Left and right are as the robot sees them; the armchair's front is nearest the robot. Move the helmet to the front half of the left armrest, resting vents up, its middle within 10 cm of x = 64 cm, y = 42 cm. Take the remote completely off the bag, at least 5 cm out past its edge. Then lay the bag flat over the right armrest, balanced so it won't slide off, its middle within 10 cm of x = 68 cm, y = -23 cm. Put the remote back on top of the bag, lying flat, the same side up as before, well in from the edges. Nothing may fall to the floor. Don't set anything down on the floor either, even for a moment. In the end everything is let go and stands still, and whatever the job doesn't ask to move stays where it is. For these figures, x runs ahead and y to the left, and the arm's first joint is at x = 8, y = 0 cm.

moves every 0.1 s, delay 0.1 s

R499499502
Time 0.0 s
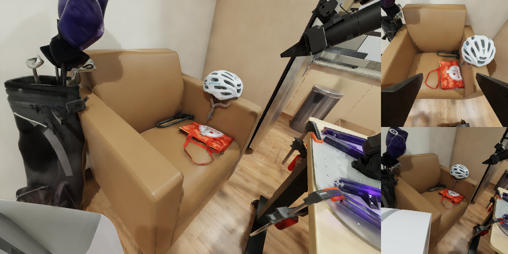C536 R576512380441562552565499576087

R494498509
R488496519
R483496528501501499500
R479496537502501499500
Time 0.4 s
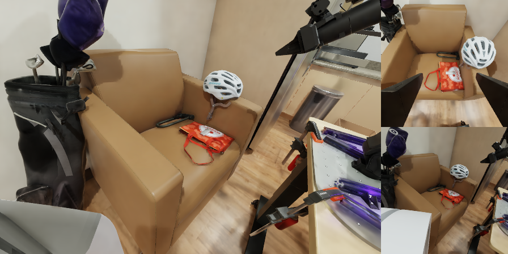C536 R574512383442563551565499576087

R476499546
R475502554502501500500
R474507560503501499500
R476514564503501499500
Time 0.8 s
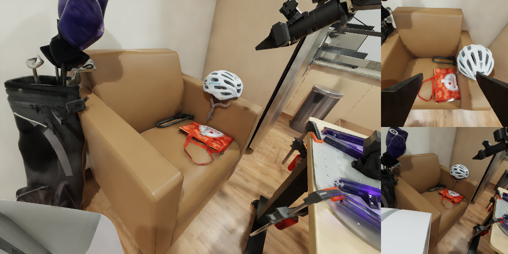C536 R563513404443562554566496575087

R478520567503500499500
R483525569502501499500
R487530568503501499500
R492535564
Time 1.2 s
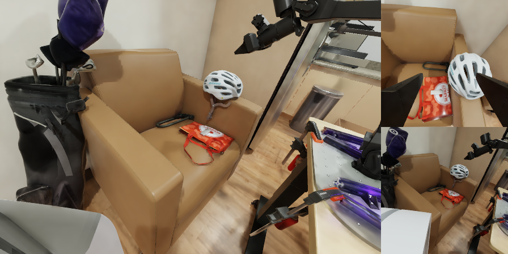C536 R555521428445562556567492574087

R496536559503500499500
R500536553
R503533545502501499500
R503529535
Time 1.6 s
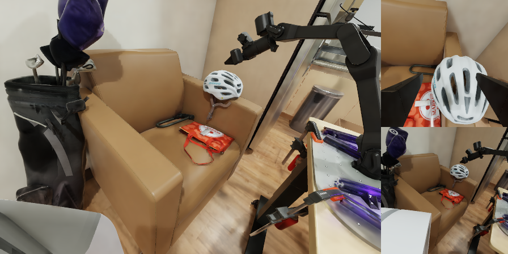C536 R554538454446561558567489573087

R504522525
R502513514501500500500
R500505506
R500499501
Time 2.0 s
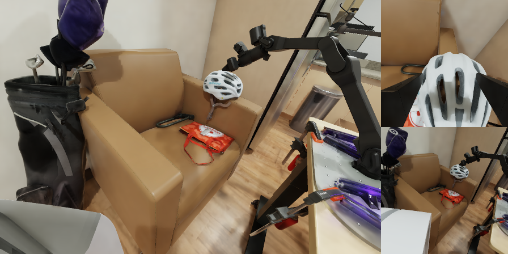C536 R555547463447561559568488573087

hold
hold
hold
hold
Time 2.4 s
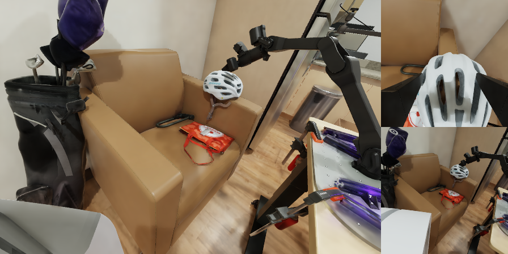C536 R555547463447561559568488573087

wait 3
R499504501500500500460
R498507502500501499460
R499509502500501499460
R499510502500501499480
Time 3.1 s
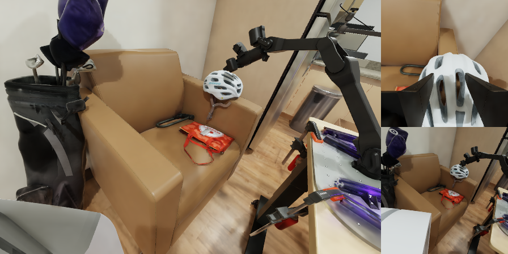C536 R555548463448561560568487572040

R500510502
R500510502
R501507502
R500508502
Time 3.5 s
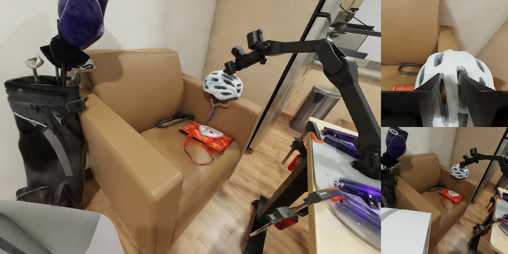C536 R554551464448561560568487572030

R501507502
R500506502
R501506501
R500506501
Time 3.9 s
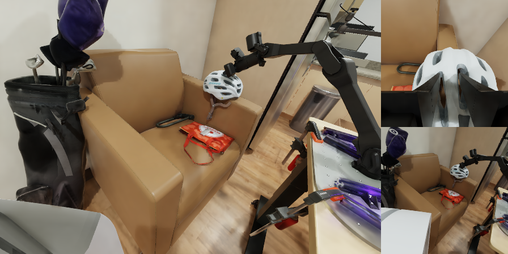C536 R555554464448561560568487572030

R501505501
R501502501
R500503501
R501504501
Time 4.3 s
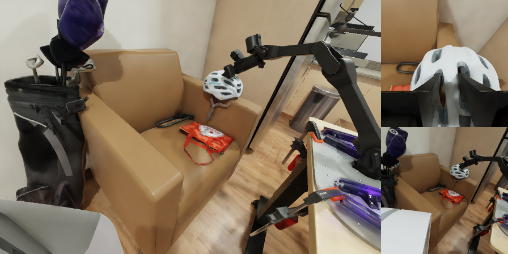C536 R555555465449561560568487572030

R500504501
R500505501
R500504500
R501505501
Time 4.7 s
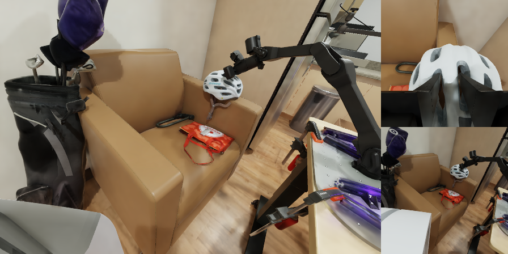C536 R555557465448561560568487572030

R500506501
R501503501
R500502500501500499470
R500503500500500499470
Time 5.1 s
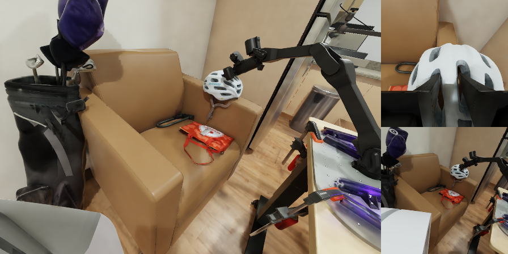C536 R555558465448561560568487572030

R501503500500500499481
R501502501500500500482
R500502500500500500482
R501501501500501500482
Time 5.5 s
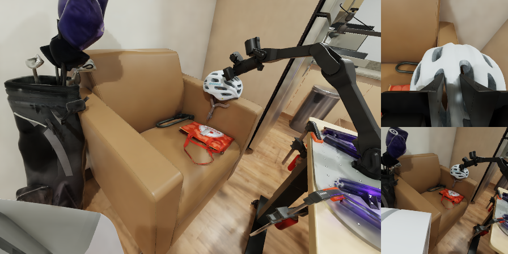C536 R555558465448560560568487572019

hold
hold
hold
hold
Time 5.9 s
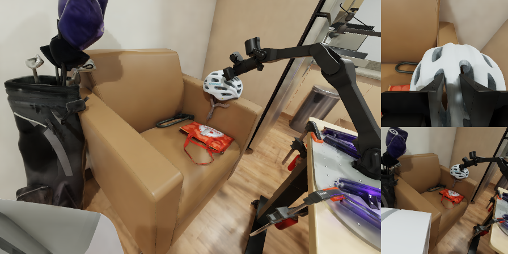C536 R555558465448560560568486572019

hold
hold
hold
hold
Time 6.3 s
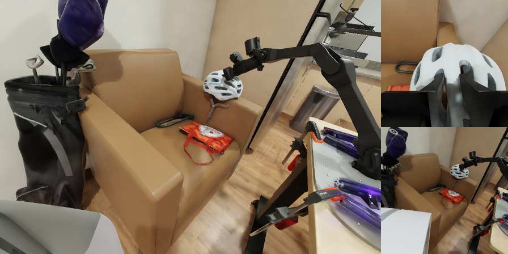C536 R555558465448560560568486572019

hold
hold
hold
hold
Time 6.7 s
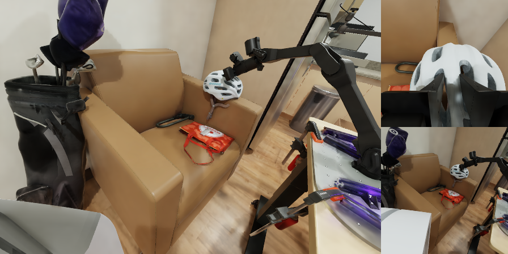C536 R555558465448560560568486572019

hold
hold
R504489496
R505477490
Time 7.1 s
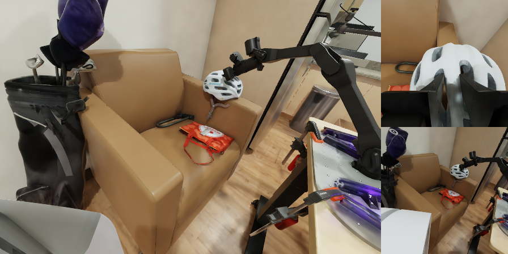C536 R555558465448561560568486572019

R506468488
R505463488
R501474492
R500488497
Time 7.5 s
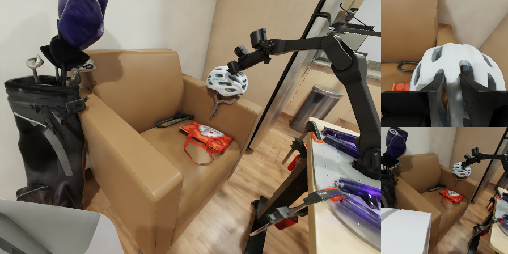C536 R558549461450562561569486571019

R498496499
R498496500
R498495500
R498493500
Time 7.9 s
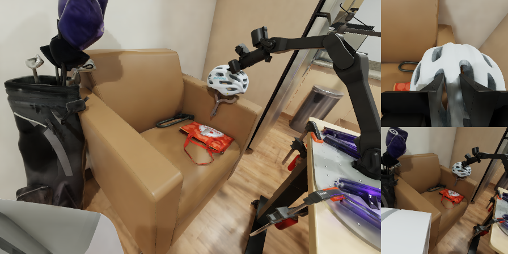C536 R558548461450562560569486571019

R499496499
R500497500
hold
hold
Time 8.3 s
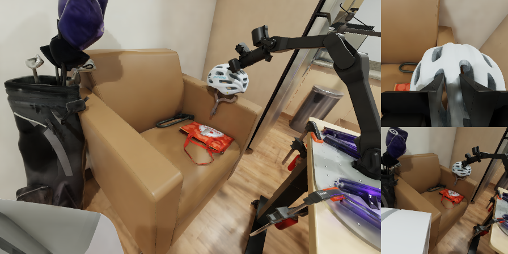C536 R558547461449561561568486572019

hold
hold
hold
hold
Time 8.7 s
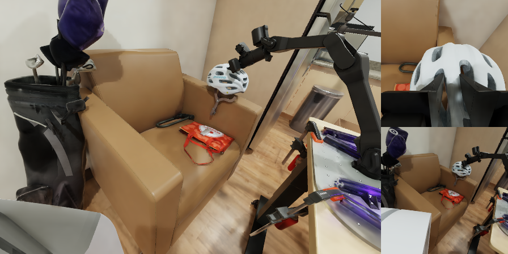C536 R558547461449561561568486572019

hold
hold
hold
hold
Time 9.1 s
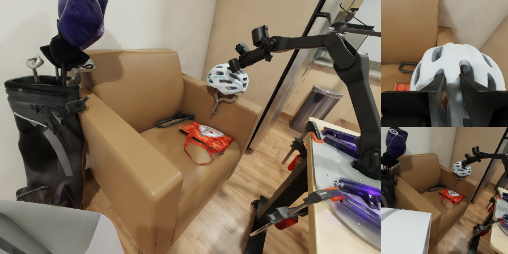C536 R558547461449561561568486572019

hold
hold
R493501496500498500490
R475500485500496500490
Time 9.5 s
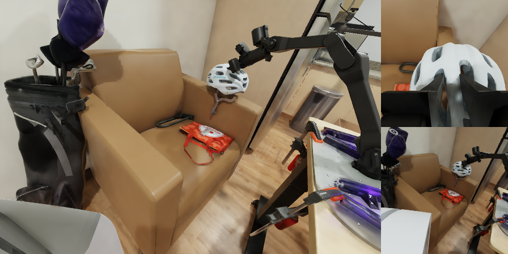C536 R558547461449561560568486572019

R450501470499493500490
R426502451499489501490
R412503433499486501490
R404504415499484501490
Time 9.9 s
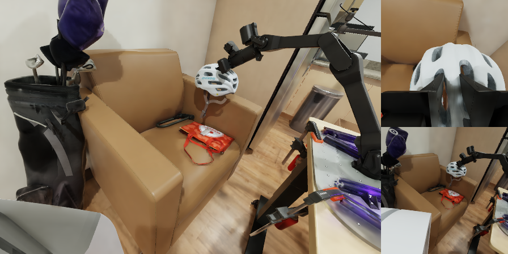C536 R540547450443561555562487578019

R402504398498483501490
R405503382498482501490
R415503371499481501490
R428504364499481501490
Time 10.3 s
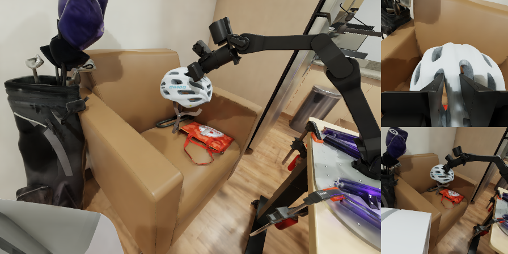C536 R497548403430561536538490592019

R443503362498482501490
R458502368498484501490
R472502382499486501490
R483502401499488501490
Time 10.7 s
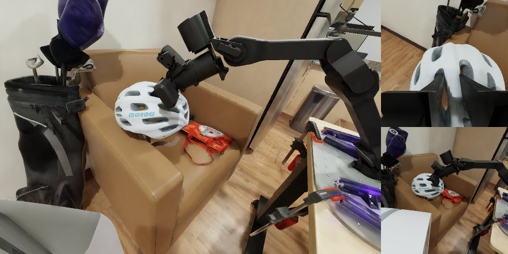C536 R476549348422561516514492599019

R491503426499491500490
R496501458499495500490
R499501485
hold
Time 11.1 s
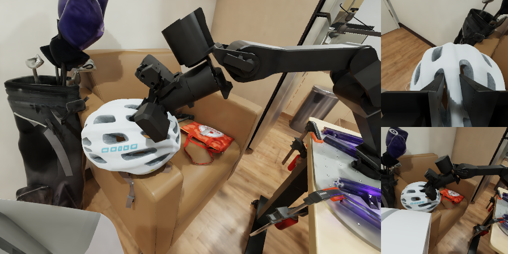C536 R473550321421560506503493600019

R500501502
hold
hold
hold
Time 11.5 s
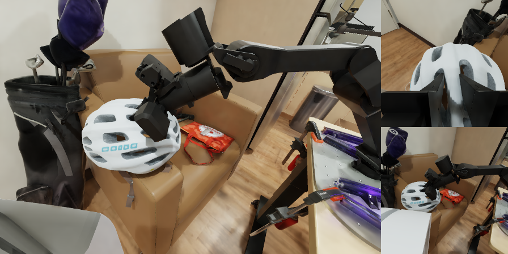C536 R473550322421560507503493600019

hold
hold
hold
hold
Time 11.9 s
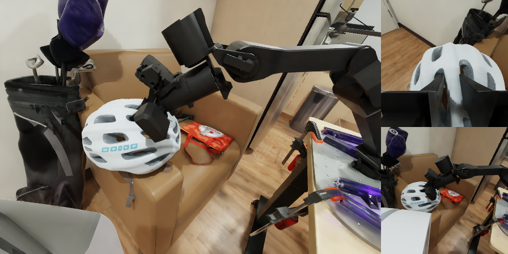C536 R473550322421560507503493600019

hold
hold
hold
hold
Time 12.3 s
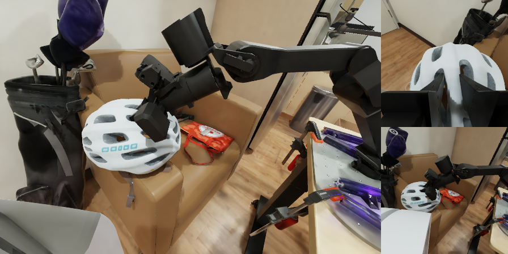C536 R473550322421560507503493600019

R500502500
R500504500
R500505500
R500504500
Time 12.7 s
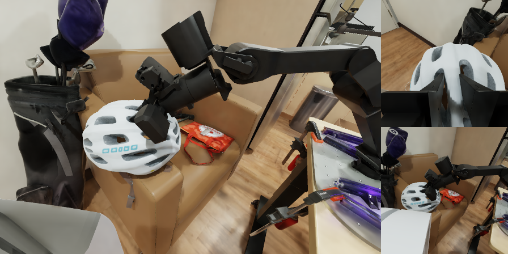C536 R473551322421561507503493600019

R501505500
R501502500
R500504500500501501490
R500503501
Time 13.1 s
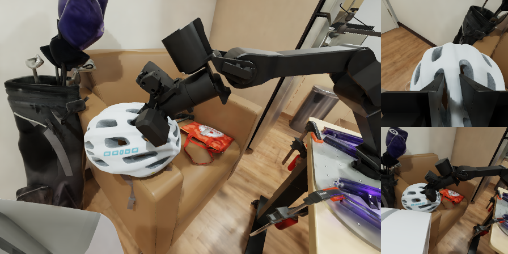C536 R473553322421561507504493600019

R500504501
R500505500
R500504500
R501504499
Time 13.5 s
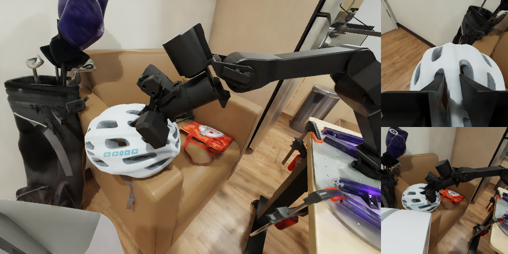C536 R473554322420560508505493600019

R501504500
R500503499
R500503500
R500504499
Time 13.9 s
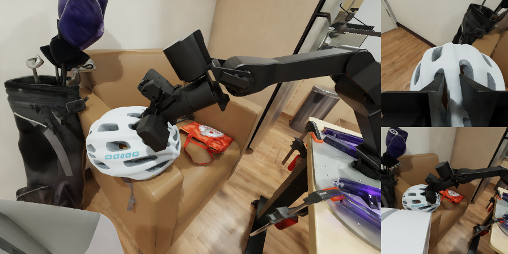C536 R473556322420560508505493600019

R500505500
R500504499
R500500500
hold
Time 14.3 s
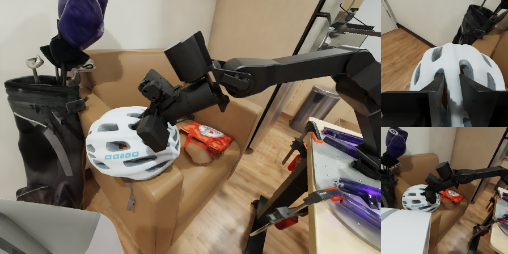C536 R473556322420559508505493600019

hold
hold
hold
hold
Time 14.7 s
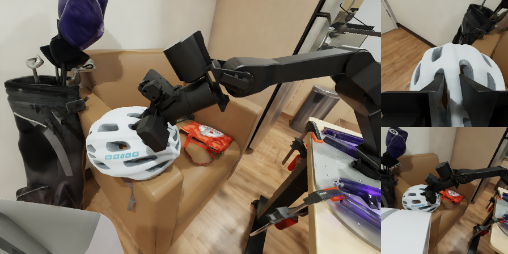C536 R473556322420560508505493600019

R500502499
hold
hold
R500500499500500501514
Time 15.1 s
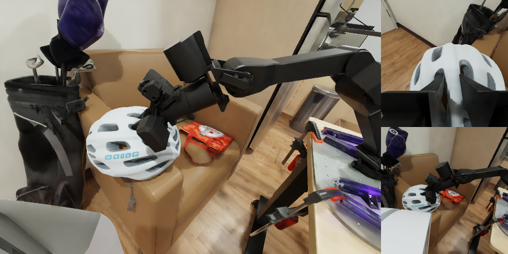C536 R473556322420560508505493600019

R500501500500500501512
R500500500500500500511
R501502499
R500502500
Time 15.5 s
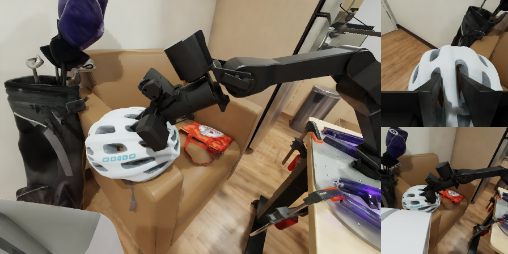C536 R473555322419558508505493600029

hold
hold
R502490498
R504478497
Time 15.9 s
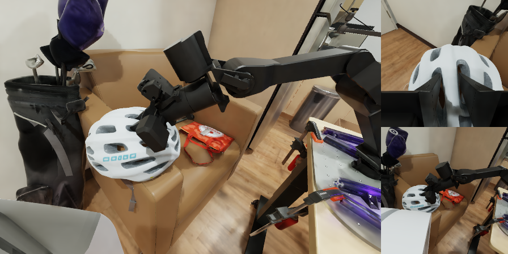C536 R473556322420559508505493600029

R513468502500500500511
R521463508500500501511
R525462512500500500515
R525463513500500500508
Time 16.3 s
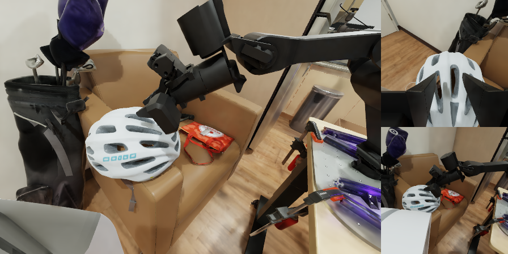C536 R479543324419559508505493600043

R526463512500500500516
R526464512500500500509
R515479507500500499506
R505493503
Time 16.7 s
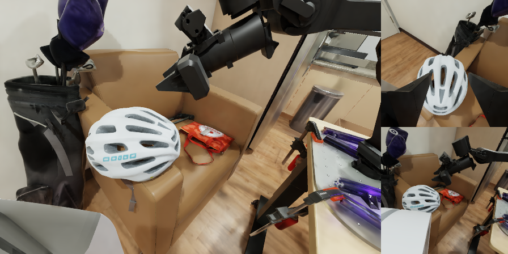C536 R488528328419558508505493600061

hold
R500502500
hold
hold
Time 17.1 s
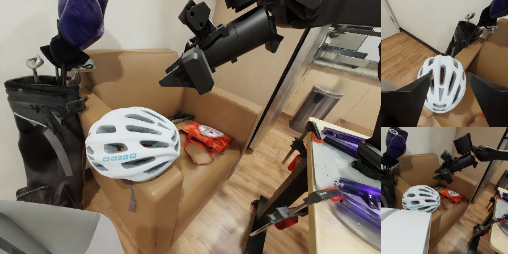C536 R489527328419559508505493600060

hold
hold
hold
hold
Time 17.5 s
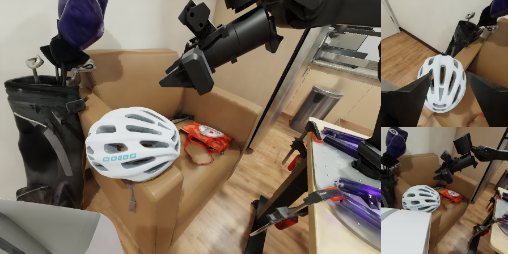C536 R489527328420559508505493600060

hold
hold
hold
hold
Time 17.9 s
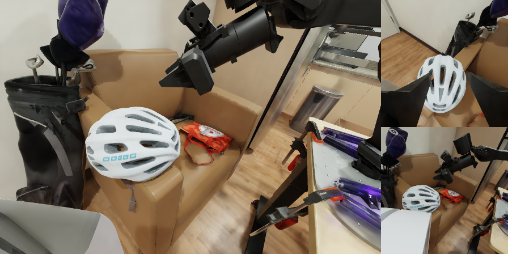C536 R489527328420559508505493600060

hold
hold
hold
hold
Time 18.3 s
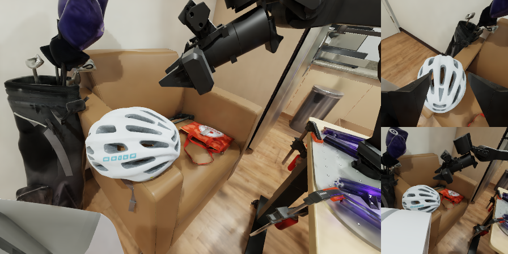C536 R489527328419559508505493600060

hold
hold
hold
hold
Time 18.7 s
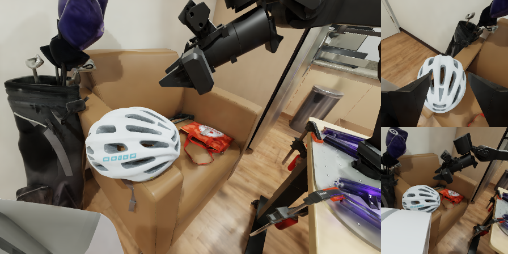C536 R489527328419559508505493600060

hold
hold
hold
hold
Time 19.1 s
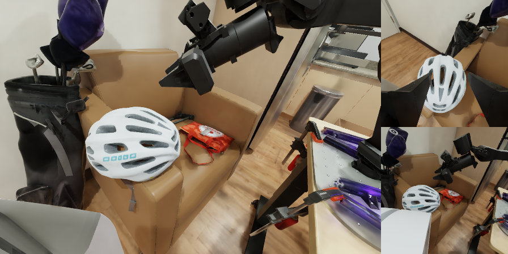C536 R489527328420559508505493600060

hold
hold
hold
hold
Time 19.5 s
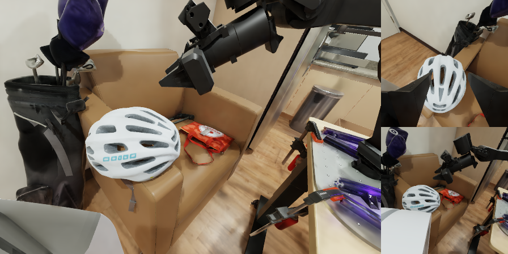C536 R489527328420559508505493600060

hold
hold
hold
hold
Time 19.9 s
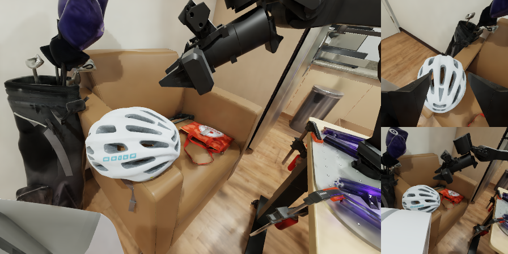C536 R489527328420559508505493600060

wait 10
R499503504499502500500
R498513517497507498500
R496529535494513496500
R496544552491520495500
R499555568489527494500
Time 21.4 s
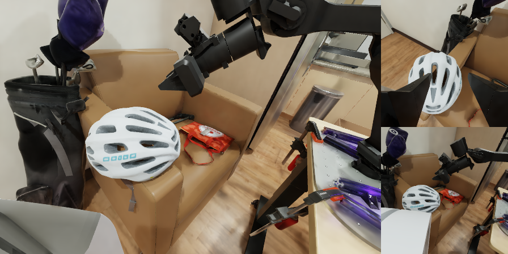C536 R488535338423562514517498599060

R505564579487532494500
R514572589486536494500
R526579594486539495500
R536582594487541496500
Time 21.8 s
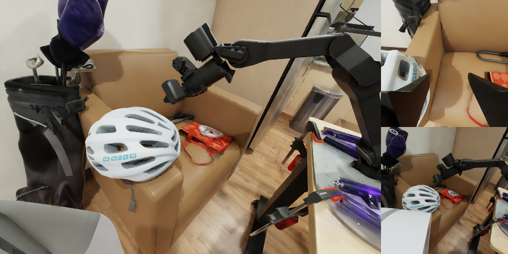C536 R492561370440573534559511580060

R547584592488542497500
R557582586489542498500
R563578576491541499500
R566572566493540499500
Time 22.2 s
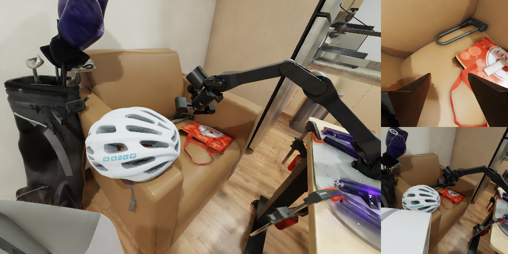C536 R512595406469581549594517531060

R566566555495536499500
R562557543496531499500
R553546531498525500500
R540533520499519500500
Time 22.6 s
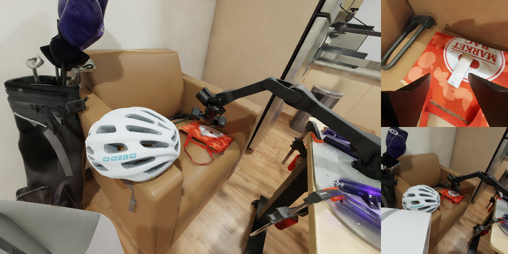C536 R538620427496585552597515483060

R524520511499511500500
R509508504499504500500
R501501502
hold
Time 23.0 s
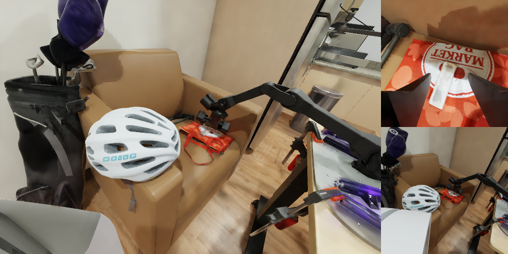C536 R547626431503586552594515469060

hold
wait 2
R500502500500499499494
R500503501500498498494
R499503503500497498500
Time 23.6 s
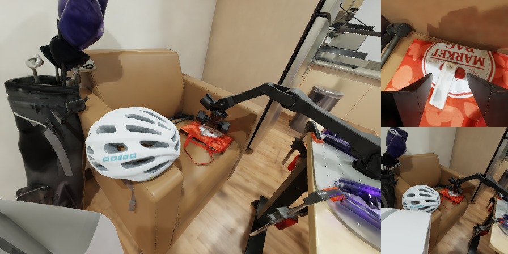C536 R547627431503586551594515470054

R499503503500496499500
R500504503500496499500
R501504503500497498500
R500504503500497498500
